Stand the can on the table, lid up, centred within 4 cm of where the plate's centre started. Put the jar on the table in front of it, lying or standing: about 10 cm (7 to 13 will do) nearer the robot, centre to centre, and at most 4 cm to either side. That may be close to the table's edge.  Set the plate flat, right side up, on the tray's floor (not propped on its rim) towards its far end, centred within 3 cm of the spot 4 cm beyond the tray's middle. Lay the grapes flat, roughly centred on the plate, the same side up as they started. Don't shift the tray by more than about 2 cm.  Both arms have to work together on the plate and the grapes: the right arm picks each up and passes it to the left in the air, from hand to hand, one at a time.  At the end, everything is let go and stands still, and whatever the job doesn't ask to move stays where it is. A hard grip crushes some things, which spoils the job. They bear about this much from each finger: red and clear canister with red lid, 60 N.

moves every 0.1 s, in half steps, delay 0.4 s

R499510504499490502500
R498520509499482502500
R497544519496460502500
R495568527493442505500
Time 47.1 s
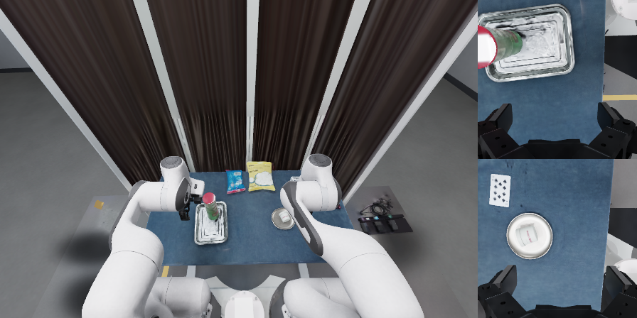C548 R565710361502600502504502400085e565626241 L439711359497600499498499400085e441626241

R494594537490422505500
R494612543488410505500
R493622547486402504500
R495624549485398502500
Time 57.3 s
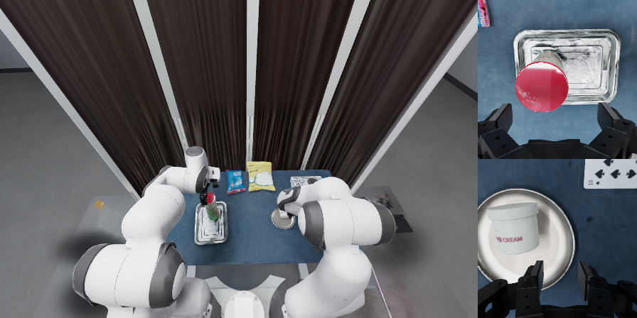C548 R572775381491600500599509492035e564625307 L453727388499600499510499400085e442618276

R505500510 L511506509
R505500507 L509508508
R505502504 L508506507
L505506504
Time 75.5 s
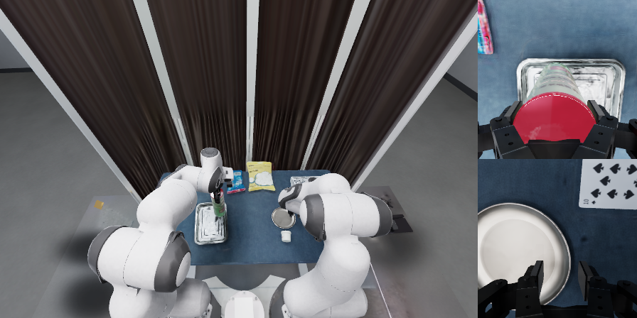C548 R574777385490600501599510494035e567627312 L467732390500600499511499401064e444619284

R503512497
R505526497
R504538498
R502548501
R502538504
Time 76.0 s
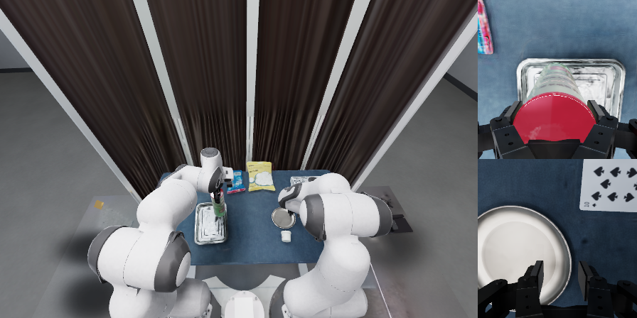C548 R574777385490599501599510494035e567627313 L467732390500600499511499401064e444619284

R500526506
R502514507
R503504508
R503500508
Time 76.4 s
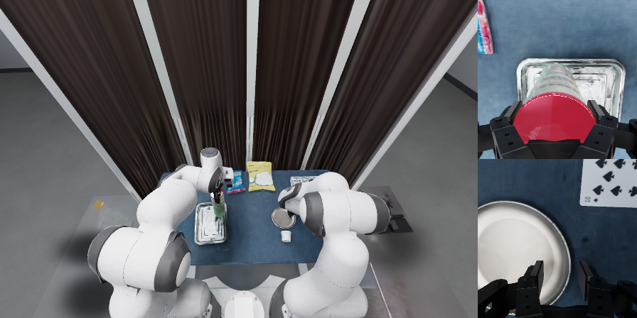C548 R573782384489599500599511494035e567629316 L467732390500600499511499401064e444619284

R505500507
R503502505503500497465
R502502501501500498465
R500502500501500498468
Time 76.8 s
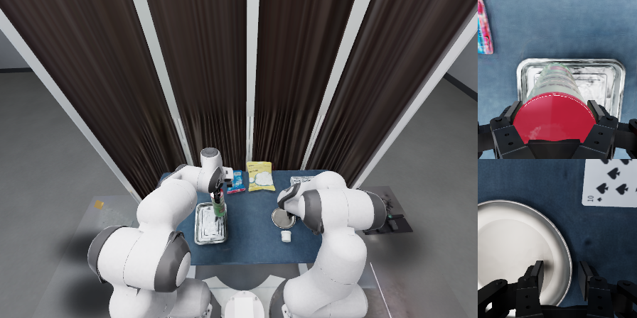C548 R573783384489599499599511494035e567630318 L467732390500600499511499401064e444619284

R500502497500500500478
R500502497500500500487
R500502497500500500487
R500496497499500510487
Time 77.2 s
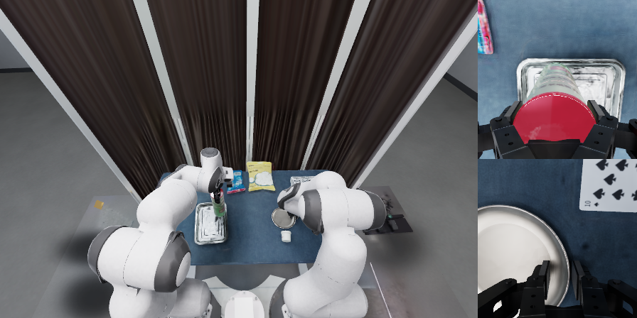C548 R574783385490599501599510494014e567630318 L467732390500600499511499401064e444619284

R500490497501500520490
R500478497503500540490
R501466496501498557490
R504452498500498569490
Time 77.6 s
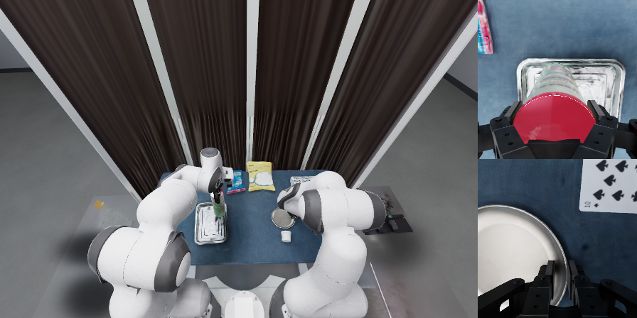C548 R574783385489599501599511494012e569630318 L467732390500600499511499401064e444619284

R505442504503498575490
R508428507507498580492
R506422508508498582494
R505432510506498569495
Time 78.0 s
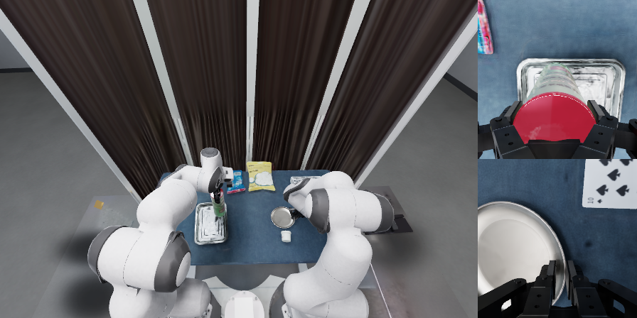C548 R574782384467594502594533493008e574630317 L467732390500600499511499401064e444619284

R505448510505498555500
R499468510502496537500
R493480508501496523500
R490484505499496513497
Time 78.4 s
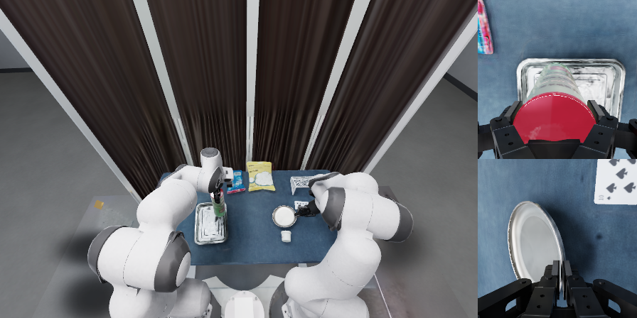C548 R576772383434575505575566494003e584631315 L467732390500600499511499401064e444619284

R490484502499496510497
R493482502499496507497
R493482502499498507497
R497486500
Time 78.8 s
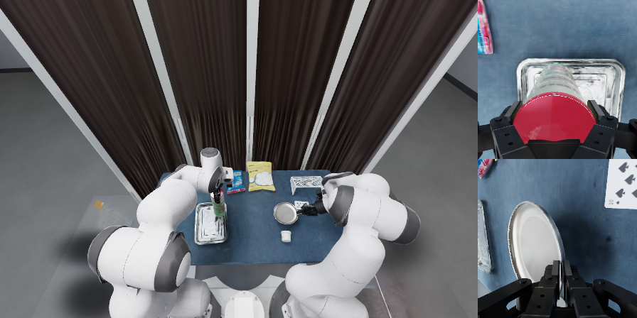C548 R577770384425566506566575495003e589633316 L467732390500600499511499401064e444619284

R498490499
R500494497
hold
hold
